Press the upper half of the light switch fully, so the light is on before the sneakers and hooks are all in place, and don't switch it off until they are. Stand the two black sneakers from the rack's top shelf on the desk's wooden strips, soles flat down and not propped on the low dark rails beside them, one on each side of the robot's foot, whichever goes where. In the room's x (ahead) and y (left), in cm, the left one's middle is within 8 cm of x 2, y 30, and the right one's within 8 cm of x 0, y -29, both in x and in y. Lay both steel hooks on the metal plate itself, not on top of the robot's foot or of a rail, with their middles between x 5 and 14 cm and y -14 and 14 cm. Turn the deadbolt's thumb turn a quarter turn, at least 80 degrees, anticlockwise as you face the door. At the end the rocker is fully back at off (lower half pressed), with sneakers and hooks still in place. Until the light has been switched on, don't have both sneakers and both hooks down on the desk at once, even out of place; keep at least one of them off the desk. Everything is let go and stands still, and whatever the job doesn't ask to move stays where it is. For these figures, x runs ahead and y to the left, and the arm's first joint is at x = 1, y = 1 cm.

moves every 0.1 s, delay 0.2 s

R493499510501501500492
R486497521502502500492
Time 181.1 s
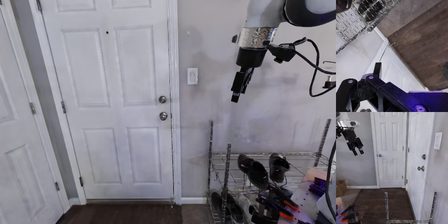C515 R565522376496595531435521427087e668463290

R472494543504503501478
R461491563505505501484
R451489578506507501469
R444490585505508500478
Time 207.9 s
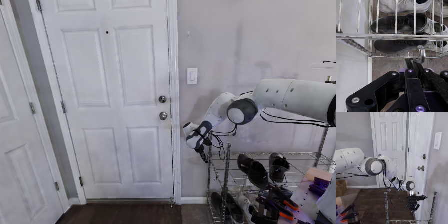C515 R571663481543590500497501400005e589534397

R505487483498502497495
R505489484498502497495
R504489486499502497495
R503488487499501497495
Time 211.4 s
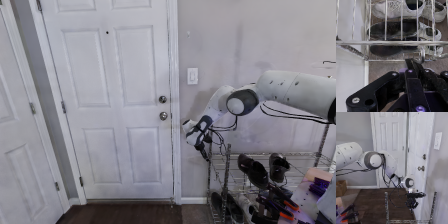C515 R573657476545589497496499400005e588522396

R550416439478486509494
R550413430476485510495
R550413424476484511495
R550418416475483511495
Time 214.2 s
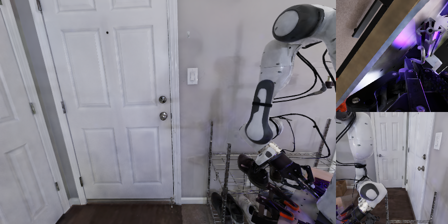C515 R640614354545552427575434499006e620462379

R503497500
R503497499
R502497499
R501497499
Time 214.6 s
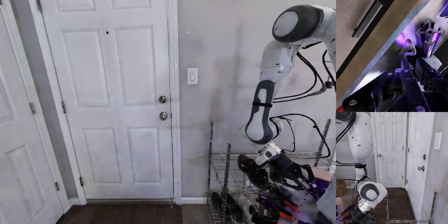C515 R640615355544552427575434499015e620463379

R500497499
R500497498
R499497498
R499497499
R494496502
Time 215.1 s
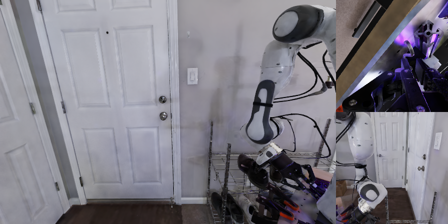C515 R641615355544552427575434498015e620462379

R489495505
R484492507
R480489508
R477478512
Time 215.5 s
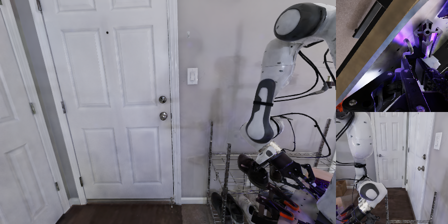C515 R640614355544553428576435499015e620462378

R475467515
R474461517
R474458518
R477463514
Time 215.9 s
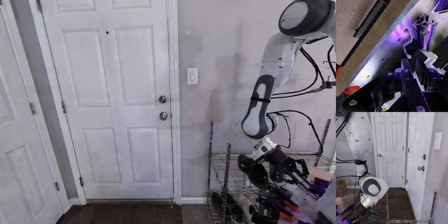C515 R636609359545554429576435499015e621459374

R480470510
R484481504
R488489500
R489494498497501500500
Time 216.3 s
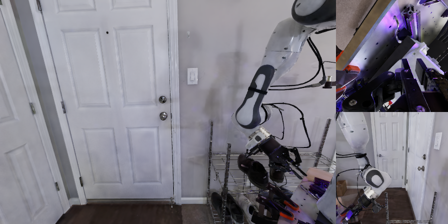C515 R632600363545554429576435498015e622454366

R490496498497501500500
R490496497497501500500
R490496498497501500500
R491497499
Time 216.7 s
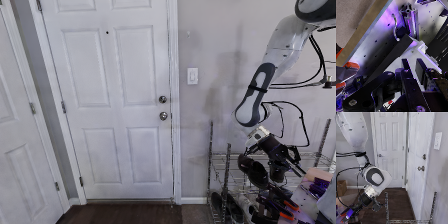C515 R631598364545555429576435498015e622453364

R494499500
R497500501
hold
R500502500
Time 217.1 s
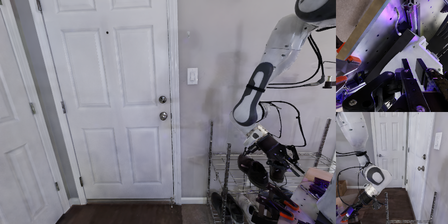C515 R629597363544554428576435499015e621453364

R501502500
R501502499
R501502500
hold
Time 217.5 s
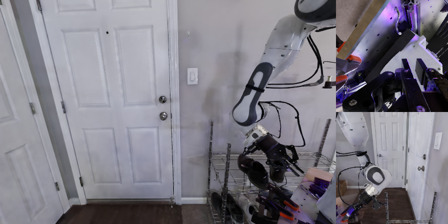C515 R628597364544553428576435499015e621453364

hold
hold
hold
hold
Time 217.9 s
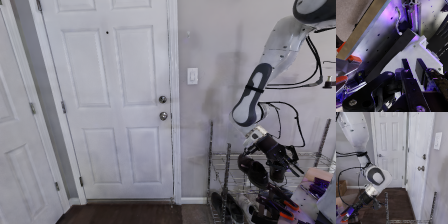C515 R628597363545553428576435500015e621454365

R498501512503502499500
R495502524506504498500
R488503548511508496500
R483505567515511493500
R480506582519514491505
R478507589520515490505
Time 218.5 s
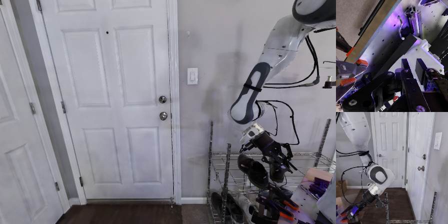C515 R626597371542557429576435493015e621454366

R478508592520515489505
R477510593520515489500
R474515592521516488500
R472520591522517487500
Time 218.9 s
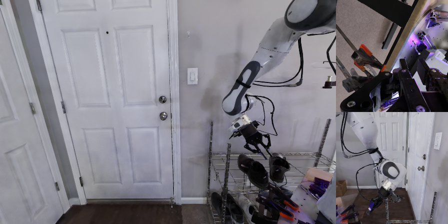C515 R619598397536569437569435468021e621457371

R466529588524518486500
R460537586527519486500
R453549578529519486500
R448557570531520485500
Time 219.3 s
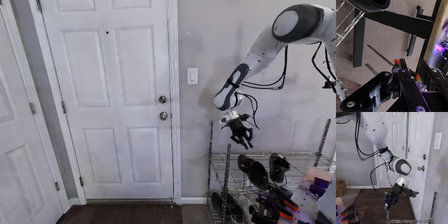C515 R611601423532578447555439443021e617464379

R444566557531520485500
R441572548532521485500
R440576539532521485500
R440578535532521485500
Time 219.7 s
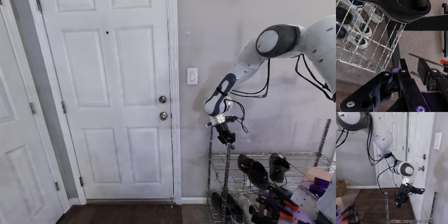C515 R598613441532587462536451421021e610473387

R445579531531519486500
R450579528530518488500
R464575522525514490500
R475570516521511492500
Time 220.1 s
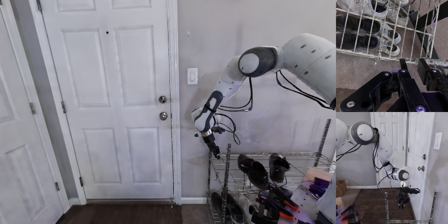C515 R578636450538590482510476403021e593490390

R486556513516507494500
R492543511513505496500
R495526510510503497500
R496514509507501498500
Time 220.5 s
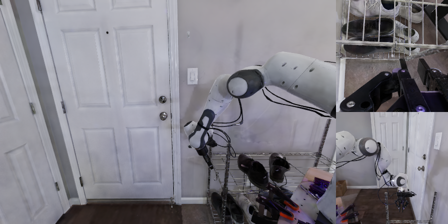C515 R571655451544589492497492400021e583507390

R496506508506500499500
R496504506505500499500
R497503504505500499500
R498504502504500499500
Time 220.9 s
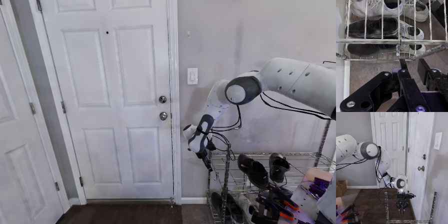C515 R570659453545589494495496400021e581512390

R498505501503499499500
R498504501
R499503501
hold
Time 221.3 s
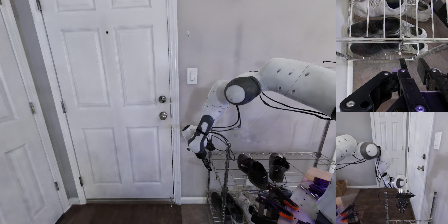C515 R570660454546589496495499400021e581512389

hold
hold
hold
hold
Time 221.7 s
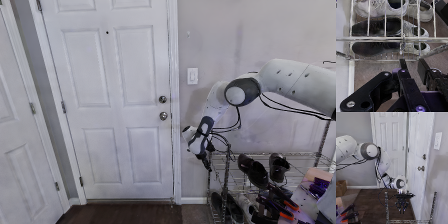C515 R570660454546589498495500400021e580513389

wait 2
R506511500
R511522501
R519539503
R524551506
R524552506
R521548506
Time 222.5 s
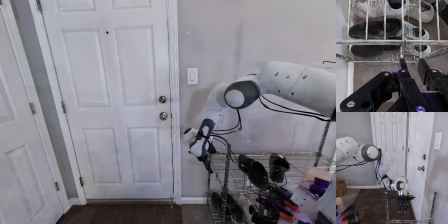C515 R572664454546589497495500400021e581515390

R514537506
R509528505
R504517505
R501509505
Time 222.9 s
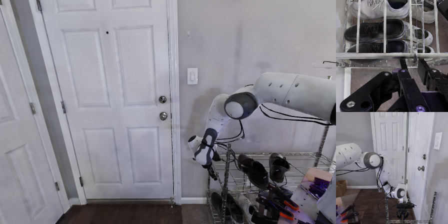C515 R580679454546589497495499400021e583527393

R499503504500500501478
R498500504500500501478
R499500502500500501480
R501501501500500501490
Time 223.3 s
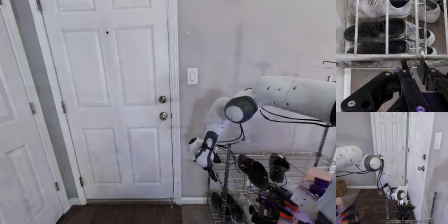C515 R580682455546589498495500400014e583530393

R501501501499500501494
R501501501499500501494
R501498497499500501494
R501496494
R499489493
R498483493
R494474493
R490466493
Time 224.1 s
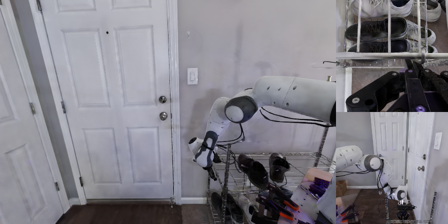C515 R580682455546589498495500400005e583530393

R485458492
R482451490
R483446488
R485443486497501498494
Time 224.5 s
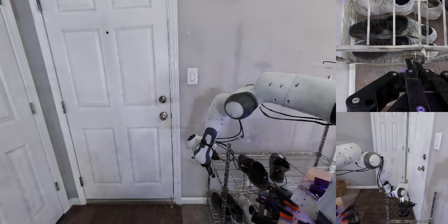C515 R576676457544590500495502400005e583525392

R490449484497501498494
R495457484496501498494
R500471483496501498494
R504481484496501498494
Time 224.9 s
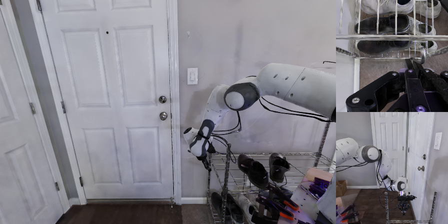C515 R570664458544590501496503400005e581517390

R505488484496501498494
R505490485497501498494
R504490486497501498494
R502490488
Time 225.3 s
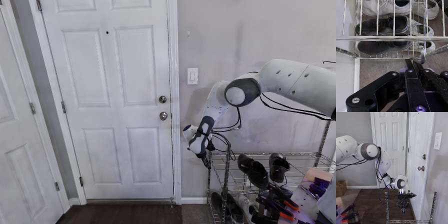C515 R570660457544590500496502400005e581513389

R501491492
R500494496
R500498499
hold
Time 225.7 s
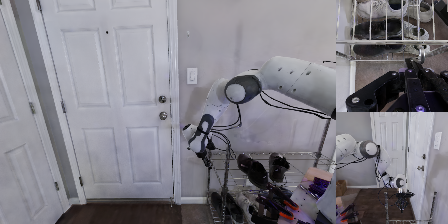C515 R570658454546589498495500400005e581510389

R500503501
R500503501
R500503502
R499503502
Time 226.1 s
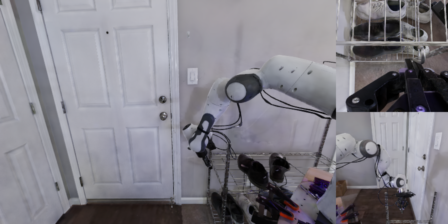C515 R571657454546589497495500400005e581509389

R499503502
R499503502
R499503502
R499503502
R506493500498499502494
R512484497496499504494
R526464492492497508494
R537444486488496512494
R545426480485496515494
R550416474483496517494
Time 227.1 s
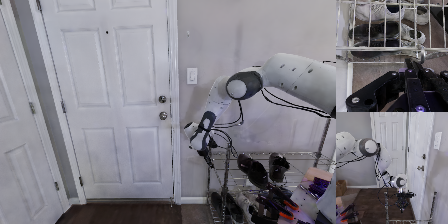C515 R575654454545589495496496400005e584505390

R551413467482495519495
R551413460482494519494
R550418448480494519494
R547423439480493520494
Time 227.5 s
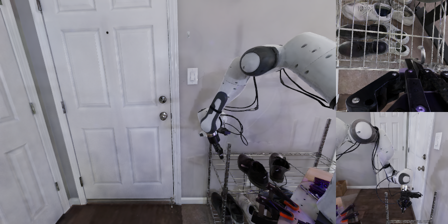C515 R590634451532593482501480402005e600485390

R543433427479493521494
R540441420478492521494
R534453412478493522495
R529463408479493522495
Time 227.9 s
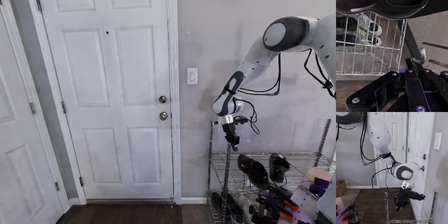C515 R605613437517591463512461409005e617467383

R522473404480493522495
R519480402481494521494
R515485402482494521495
R514487403482494521495
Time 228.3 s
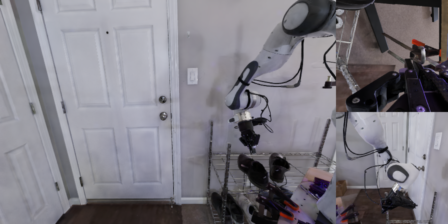C515 R615604411504582443527444422005e626458374

R514488405483495521495
R514488407483496521495
R512492412485497519495
R510496418486497518495
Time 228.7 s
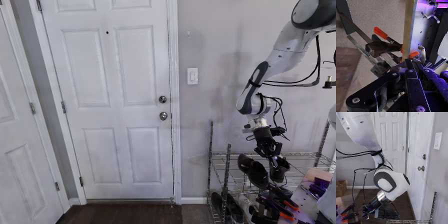C515 R620602381495567426542435437005e629455370

R504507434491499514495
R499518449495500510495
R496529465499501507494
R495535473501501504495
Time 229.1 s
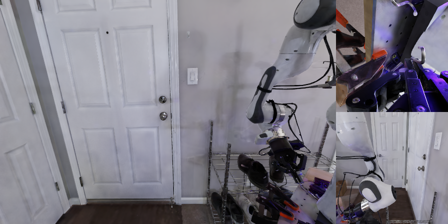C515 R624602357489553416554432450005e631455370

R494533483502501503494
R494528491502501503494
R495519498502501503495
R496512503502501502494
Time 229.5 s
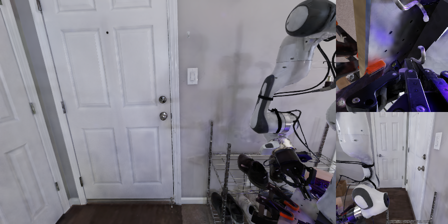C515 R623610347488551415556433451005e631459376

R496508506503501502514
R496506508503501502510
R496505507503501502510
R496505507503501502500
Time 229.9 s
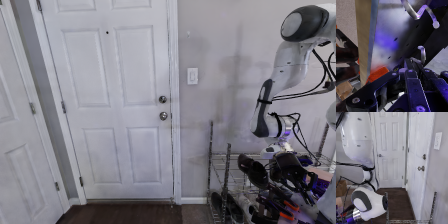C515 R623613346488551415556433452006e630461380

R497504505503501502500
R498503503
R499502501
hold
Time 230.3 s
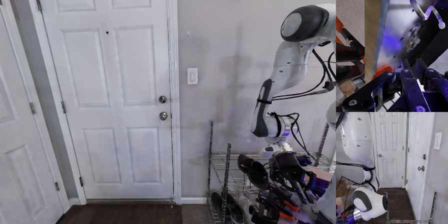C515 R622614347486553416557435450015e630461380

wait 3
R499498504
R497496509
R495493515
R493489520
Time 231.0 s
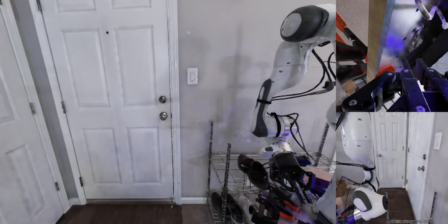C515 R622614348486553417557435449015e630461380

R493476524
R493463526
R495454527
R497450527
